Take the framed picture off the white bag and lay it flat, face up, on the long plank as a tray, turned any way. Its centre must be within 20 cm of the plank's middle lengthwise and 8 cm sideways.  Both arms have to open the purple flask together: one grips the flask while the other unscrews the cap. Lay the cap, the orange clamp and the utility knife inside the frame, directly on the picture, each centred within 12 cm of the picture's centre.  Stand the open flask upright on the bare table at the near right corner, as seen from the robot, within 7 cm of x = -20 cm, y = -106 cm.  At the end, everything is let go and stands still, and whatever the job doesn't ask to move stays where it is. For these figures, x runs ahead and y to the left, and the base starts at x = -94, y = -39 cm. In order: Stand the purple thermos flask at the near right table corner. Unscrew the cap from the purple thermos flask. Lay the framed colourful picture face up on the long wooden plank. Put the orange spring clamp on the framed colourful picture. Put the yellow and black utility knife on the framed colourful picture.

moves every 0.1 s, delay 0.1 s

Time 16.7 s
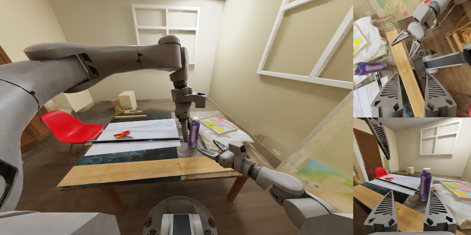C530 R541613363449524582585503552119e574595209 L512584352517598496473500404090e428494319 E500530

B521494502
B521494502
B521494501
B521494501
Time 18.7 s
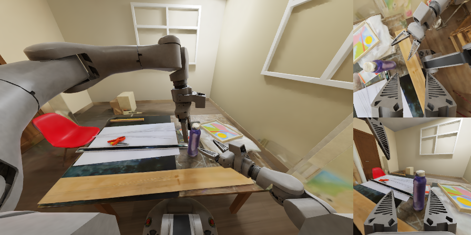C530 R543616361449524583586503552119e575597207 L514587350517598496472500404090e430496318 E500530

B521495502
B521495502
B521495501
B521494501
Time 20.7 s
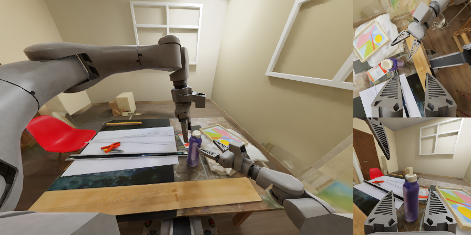C531 R541616362449524582585503552119e574597208 L512587351517598496473500404090e427497319 E500534

hold
E501578
E501578
E500535
hold
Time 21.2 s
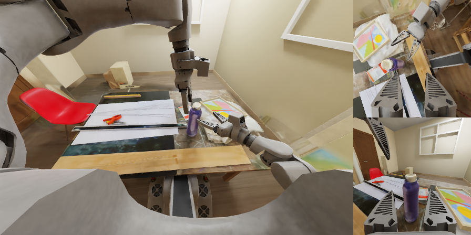C545 R543611361449524583585503552119e576593207 L515582350517598496473500404090e430491318 E500545

hold
R495512508
R490524515
R488528520
R488527522
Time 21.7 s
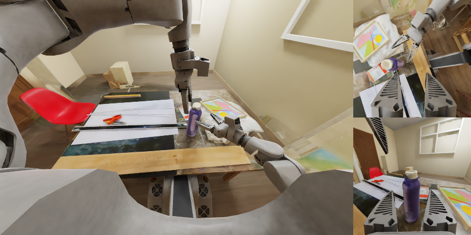C545 R540619365449525582585503552119e575594211 L515582350517598496473500404090e430491318 E500545

R488526522
R488524523
R488521523
R489516521
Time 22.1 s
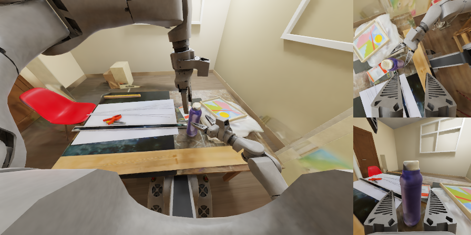C545 R535630373449525582585503552119e572597218 L515582350517598496473500404090e430491318 E500545

R491512518
R494506511
R494504509
R493505510
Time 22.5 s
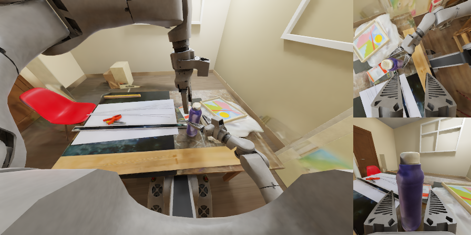C545 R533634377449525582585503552119e570599223 L515582350517598496473500404090e430491318 E500545

R494505510501500499500
R495504509
R495503507
R495502506
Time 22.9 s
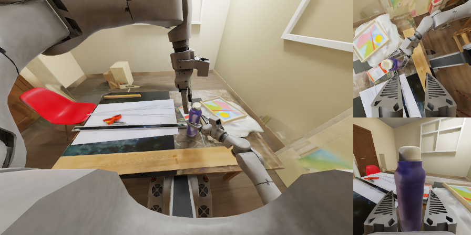C545 R531636380449525583586502552119e569600226 L515582350517598496473500404090e430491318 E500545

R495502506
R496502506
R496502505
R496502504
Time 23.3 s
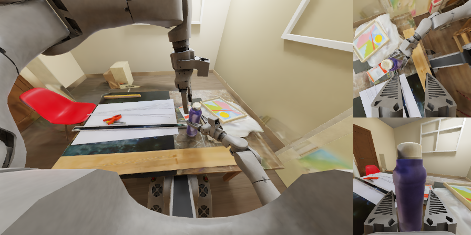C545 R530637382449525583586502552119e569600227 L515582350517598496473500404090e430491318 E500545

R497501503
R498499502
R498499501
R498499501
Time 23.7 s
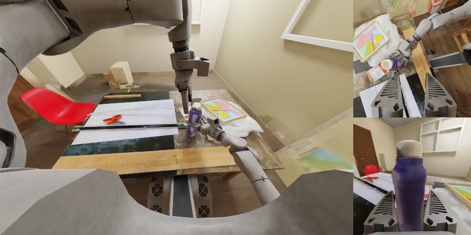C545 R530637382449525583586502552119e569600228 L515582350517598496473500404090e430491318 E500545

R498499501
hold
hold
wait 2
R500500500500500500460
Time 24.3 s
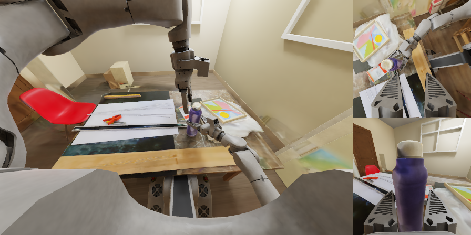C545 R529637383449524583585502552119e568600228 L515582350517598496473500404090e430491318 E500545

R500500500500500500460
R500501500500500500460
R500501500500500500460
R500500500500500500460
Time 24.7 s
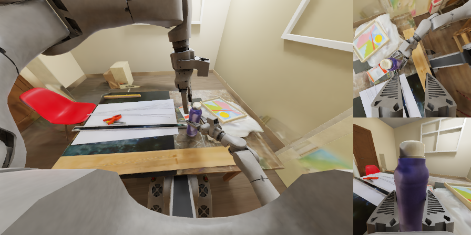C545 R529637383449524583585502552103e568600228 L515582350517598496473500404090e430491318 E500545

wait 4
R497486494
R494472489
R488473479
R486483472
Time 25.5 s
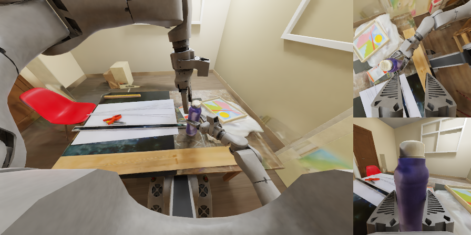C545 R527629379449524583585501552103e568599223 L515582350517598496473500404090e430491318 E500545

R482490467
R487494477
R488498477
R486498474500499500490
